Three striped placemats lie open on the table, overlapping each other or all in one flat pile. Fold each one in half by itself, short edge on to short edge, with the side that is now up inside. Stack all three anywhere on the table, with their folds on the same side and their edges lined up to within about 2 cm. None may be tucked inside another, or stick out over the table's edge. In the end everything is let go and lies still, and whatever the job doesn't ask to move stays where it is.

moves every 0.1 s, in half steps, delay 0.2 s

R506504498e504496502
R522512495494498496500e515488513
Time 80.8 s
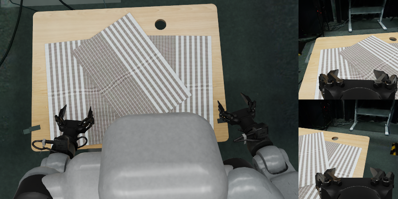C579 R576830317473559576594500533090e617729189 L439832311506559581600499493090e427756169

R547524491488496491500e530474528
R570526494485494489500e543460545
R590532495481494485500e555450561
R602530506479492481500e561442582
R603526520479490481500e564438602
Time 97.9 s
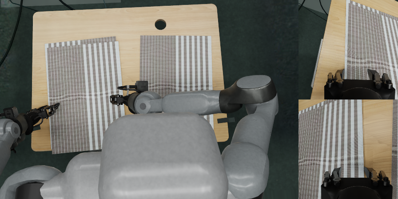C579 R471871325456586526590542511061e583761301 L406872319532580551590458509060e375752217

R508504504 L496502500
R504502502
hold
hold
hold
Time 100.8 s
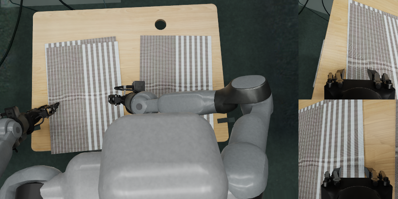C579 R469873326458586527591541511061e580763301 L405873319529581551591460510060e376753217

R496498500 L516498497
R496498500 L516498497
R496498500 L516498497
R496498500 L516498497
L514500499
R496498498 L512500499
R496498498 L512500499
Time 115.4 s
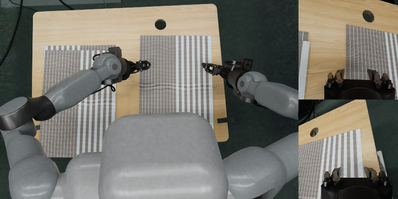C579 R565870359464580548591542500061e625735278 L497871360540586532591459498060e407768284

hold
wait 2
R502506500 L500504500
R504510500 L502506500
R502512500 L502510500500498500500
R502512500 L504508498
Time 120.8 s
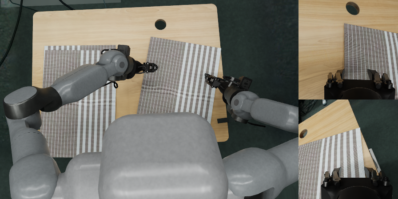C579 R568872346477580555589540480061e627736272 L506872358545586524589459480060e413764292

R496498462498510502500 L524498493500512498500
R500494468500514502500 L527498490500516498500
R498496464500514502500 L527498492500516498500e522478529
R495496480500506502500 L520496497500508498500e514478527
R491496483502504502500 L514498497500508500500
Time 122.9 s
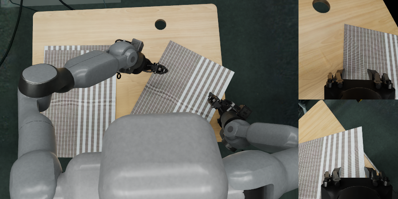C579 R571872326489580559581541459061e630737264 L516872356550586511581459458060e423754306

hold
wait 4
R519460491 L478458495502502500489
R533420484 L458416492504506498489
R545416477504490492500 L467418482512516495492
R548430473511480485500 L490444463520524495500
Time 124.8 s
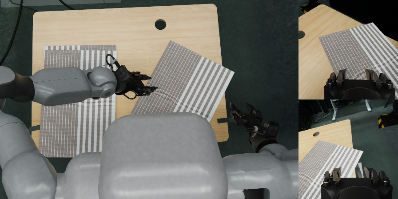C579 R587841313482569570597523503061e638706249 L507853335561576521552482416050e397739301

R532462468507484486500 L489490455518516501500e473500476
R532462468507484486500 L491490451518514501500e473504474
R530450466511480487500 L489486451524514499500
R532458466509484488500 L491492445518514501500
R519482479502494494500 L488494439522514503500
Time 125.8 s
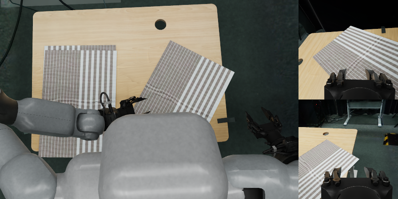C579 R596826304476563574596507526061e638690243 L501847312566566537526527407050e387738293

L498500434530520508500
L502502438530522508500
L507506444529522510500
L511512449529522510500
Re499498482 L517516453531522510500
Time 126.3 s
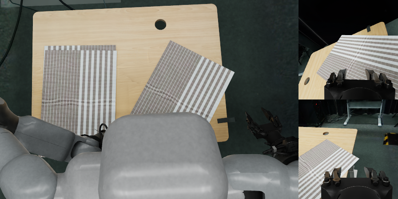C579 R596826304476563574596507526061e638690241 L500845298569558544507555417050e387744289

Re499498480 L510526461531522512500e528540496
R502496504 L512530461531522512500e531544492
L512532465533518512500
L517538457535518510500
L515544453535518510500
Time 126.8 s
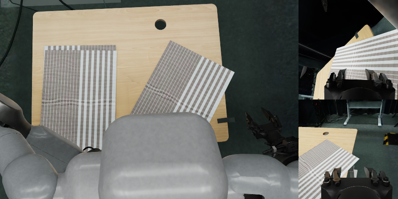C579 R596826304476563574596507526061e638690239 L506847287573550546488576436050e394753288

L497554450532512504500
Re499500480 L483558451528508498500
Re499500478 L473560456522504501500
R502498504 L470550472516502501500e497534442
L469538484512500497500e489524447
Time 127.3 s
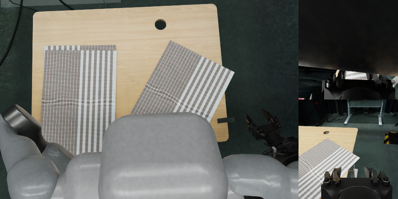C579 R596826303476564573596507526061e638690238 L508856274577538551481590461050e403767281

L464536494508498498500
L472530494508500500500
Re499502478 L478524497506500500500
Re497500476 L482520497504500500500
R504496504 L484516499504500500500e492506473
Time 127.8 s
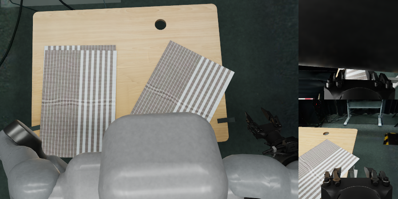C579 R596826303476564573596507526061e637690236 L502863270579532553484593468050e402772271

L486516499506500500500e490506471
L482518501
L484516499504500500500
Re497502476 L486514501
Re497502478 L490512501
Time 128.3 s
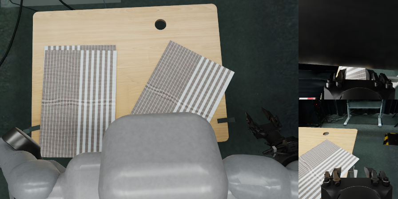C579 R596826304476563574596507526061e637691234 L500865268579529554485594471050e401774266

R502498504 L494508504e495502488
L496506504e495502488
L492508504
L494506504
L494506504
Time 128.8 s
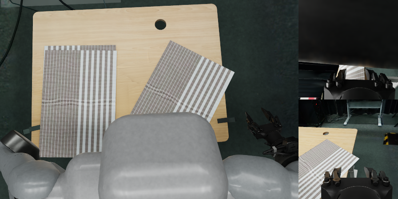C579 R596826304476563574596507526061e637691232 L499866268579528554486595471050e401774264

L494506504
L496504502
hold
hold
hold
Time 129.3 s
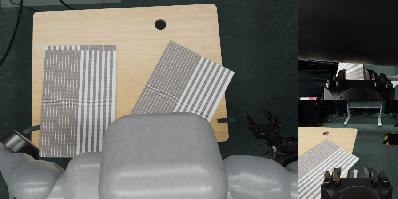C579 R596826304476563574596507526061e637691231 L498867268579529554485595472050e401774264

L508520506502500498482
L515542513506500496482
L527540522506500498488
L529532526506498500500
L532514528e521516485
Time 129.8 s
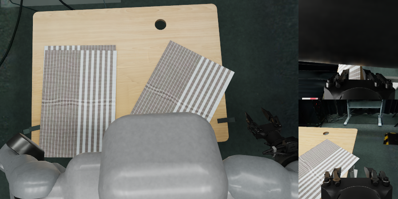C579 R596826304476563574596507526061e637691231 L501871269580526555486596474034e405777262

L535506526502500498500e515510489
L523492523
L517480517
L513464511
L514454505
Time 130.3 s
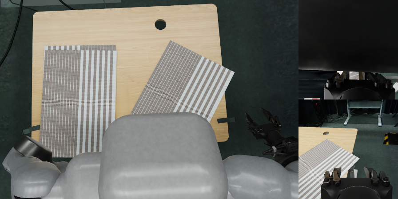C579 R596826304476563573596507526061e637691231 L507875275579525556486596476033e409780260

L517456511502500496500
L525458521502500494500e486490505
L519472515e488494499
L510484509
L508492496
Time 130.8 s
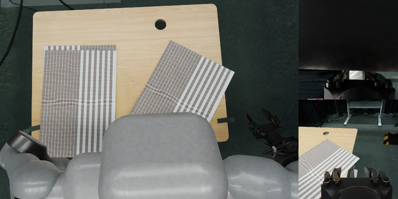C579 R596826304476563573596507526061e637691231 L509866279579523556487597478033e405777264

L508492496
L508492496
L508492496
L506494498
L502496498
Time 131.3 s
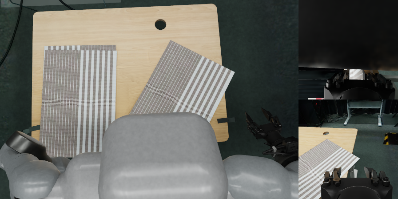C579 R596826304476563573596507526061e637691231 L510866280579523556488597478033e405777264

hold
hold
hold
L502496502502500500467
L502492504502500500467
L504484506500500500478
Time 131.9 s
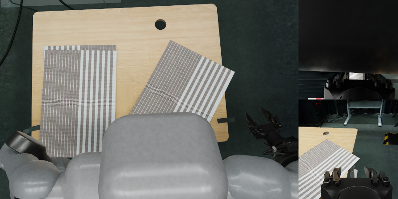C579 R596826304476563573596507526061e637691231 L510865280580523556488597478028e405777264

L503480510
L514450535
L525422558e462464528
L534402574504500496500e460460530
L534400576
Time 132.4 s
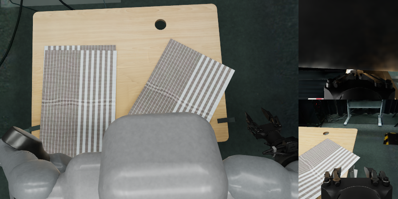C579 R596826304476563573596507526061e637691231 L512860282579524556487597477002e403775267

L536402576
L534400574
L534400574504500496498e473468516
L536402574504500496498e474474504
L530404576
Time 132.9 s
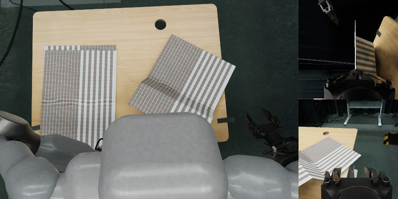C579 R596826304476563573596507526061e637691231 L521835302580522556488597479002e395764277

L532398574504500496498
L524396572506500496498
L516394567506500496498e478472505
L510392563504504496498e468470494
L506390562504506496498
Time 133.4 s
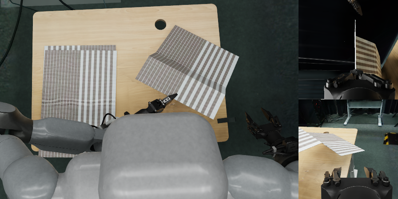C579 R596826304476563573596507526061e637691231 L527814318580519557490598482002e392756283

L504384560506510496498
L503384558506512496498
L500428536504508496498e480474499
L499470514e493500490
hold
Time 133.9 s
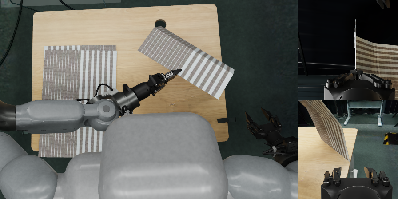C579 R596826304476563573596507526061e637691231 L529789333585516551490598485002e384745285

hold
hold
hold
hold
hold
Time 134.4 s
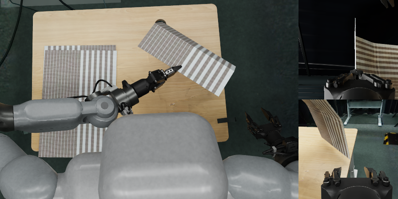C579 R596826304476563573596507526061e637691231 L529785334585515550491599486002e383745284

hold
hold
hold
hold
hold
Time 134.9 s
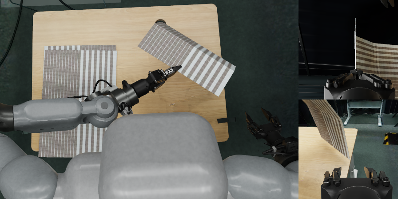C579 R596826304476563573596507526061e637691231 L529785334585515550491599486002e383745284

hold
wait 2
L488500499500516500498
L476500499502532500498
L455508517504534502498
L449514519504534502498
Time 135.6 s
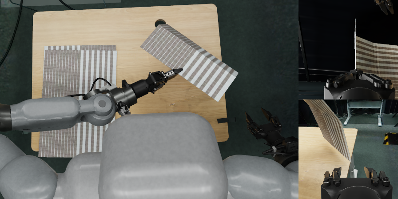C579 R596826304476563573596507526061e637691231 L529783331590513541492599486002e382742283

L445514519504534502498
L443514519502534504498
L437516512502534504498
L433514508502534504498e498480508
L428518498502534504498
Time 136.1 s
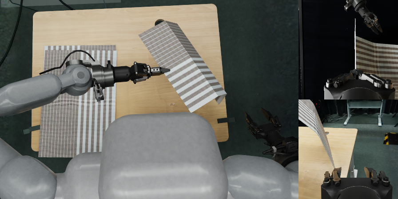C579 R596826304476563573596507526061e637691231 L520783330599512511489599491002e377732284

L426514496502534502498
L452526499502528502498
L480540505502522504498e533488548
L466536500497510514498e512458535
L438532502496500526498
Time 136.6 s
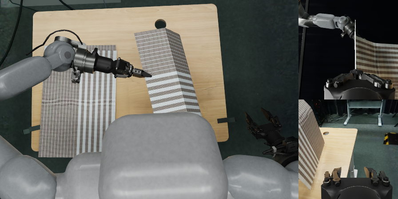C579 R596826304476563573596507526061e637691231 L506785325597512478487599497002e377729286

L422516495496498526498
L429504484495502524498e488398505
L427502486495500524498e494392508
L450502491499500516498
L453512489497500516498
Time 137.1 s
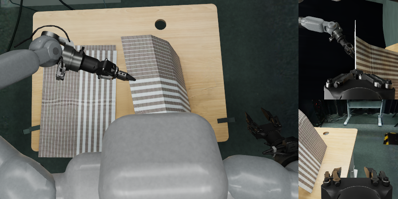C579 R596826304476563573596507526061e637691231 L491791324592529473469595494002e376711291

L441522487495500522498e506438504
L427526488497500524498e512426507
L452516491499500516498
L458528494497500516498
L454542491495500518498e517474517
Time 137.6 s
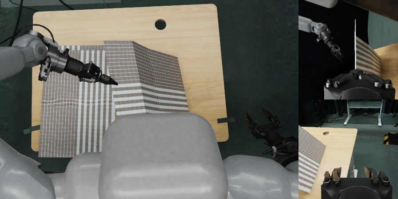C579 R596826304476563573596507526061e637691231 L477795321586543472454588491002e377695291

L442554493495500522498e525470523
L456538503499498516498
L465544508501498512498
L467560508499498512498e534500536
L462576504497498516498e545502549
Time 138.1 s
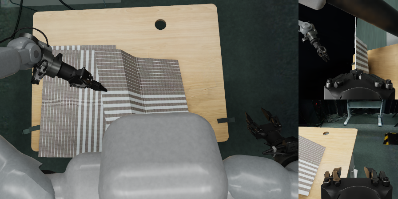C579 R596826304476563573596507526061e637691231 L468803317580552470443581489002e380690294

L470552504499500514498
L474552504499500510498
L475566509500498508498e538524536
L474580506499498510498e546530543
L476554507501500510498
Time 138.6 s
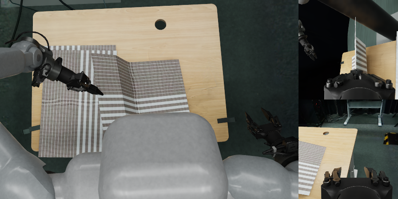C579 R596826304476563573596507526061e637691231 L464817317576558469437576488002e387693301

L478554507499500514498
L479562509499498518498
L480562507499500518498e546518533
L484536507499500510498e542504529
L497512512499500522498
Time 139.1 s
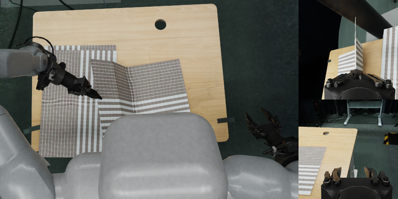C579 R596826304476563573596507526061e637691231 L461830316570564468430570486002e394698308

L507502512496498536498
L537474510494502538498
L542464504492502538498e604420530
L526474502497504522498e569448518
L502490498500504508498
